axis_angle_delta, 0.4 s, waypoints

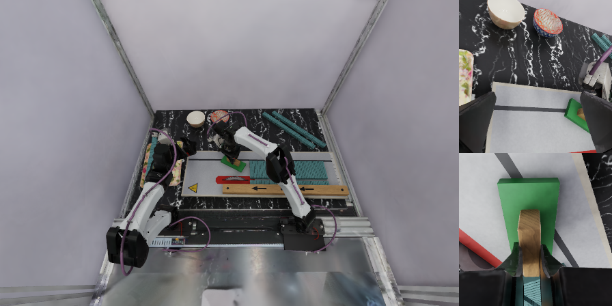R 319 22 84, 9 14 -99, 87 -49 1, 20. L 315 250 221, 96 -13 -24, -2 -90 43, 100. Camera -219 7 979, 54 3 -84, 3 -100 -2

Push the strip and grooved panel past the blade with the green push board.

right position: -0.6 -1.1 3.7; rotation: -0.63 0.75 -0.21 3.5; gripper: 0.3
left position: 0.0 0.0 0.0
